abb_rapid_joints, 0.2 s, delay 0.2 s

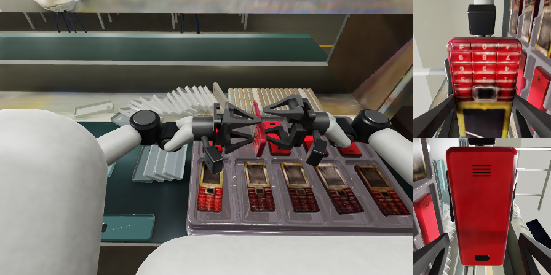R joints -7 50 -9 -112 -40 -72 -2, 418 -72 184, 1 100 1, -1 -1 100, 72. L joints -21 50 -38 -118 -49 -49 4, 397 -42 181, -1 -100 -2, 1 2 -100, 55. Torso joints 529. Base. Camera 63 61 500, 70 0 -72, 0 -100 0
T_ROB_R: MoveAbsJ [-6.9,50.4,-9.0,-111.9,-40.1,-72.2,-1.8], vmax, fine, tool0;
T_ROB_R: g_MoveTo 72.0;
T_ROB_L: MoveAbsJ [-21.3,49.8,-37.8,-118.4,-49.2,-48.6,4.2], vmax, fine, tool0;
T_ROB_L: g_MoveTo 55.2;
Set_torso [529.3];
Set_base [0.0,0.0,0.0];

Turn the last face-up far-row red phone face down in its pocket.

T_ROB_R: MoveAbsJ [-6.6,49.9,-9.8,-113.1,-40.5,-70.5,-3.1], vmax, fine, tool0;
T_ROB_R: g_MoveTo 44.3;
T_ROB_L: MoveAbsJ [-19.6,49.1,-36.9,-118.8,-48.8,-49.1,3.3], vmax, fine, tool0;
T_ROB_L: g_MoveTo 44.3;
